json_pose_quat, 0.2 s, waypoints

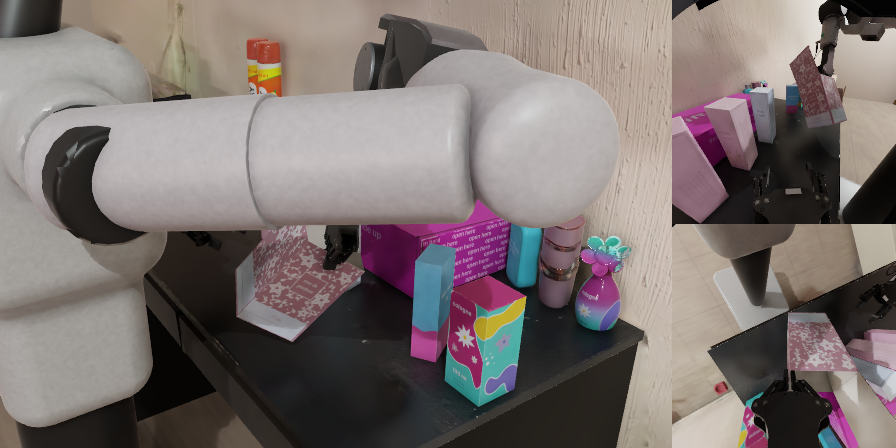R 302 -65 168, -9 31 -95, 43 87 25, 3. L 305 247 83, 46 -80 -37, -86 -50 1, 70. Camera -118 -704 559, 51 76 -41, 83 -56 0
{"right": {"position": [0.302, -0.065, 0.168], "rotation": [0.079, -0.212, -0.963, -0.145], "gripper": 0.003}, "left": {"position": [0.305, 0.247, 0.083], "rotation": [0.282, 0.719, -0.411, 0.484], "gripper": 0.070}}

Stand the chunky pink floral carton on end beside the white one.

{"right": {"position": [0.308, -0.063, 0.170], "rotation": [0.065, -0.198, -0.968, -0.137], "gripper": 0.000}}
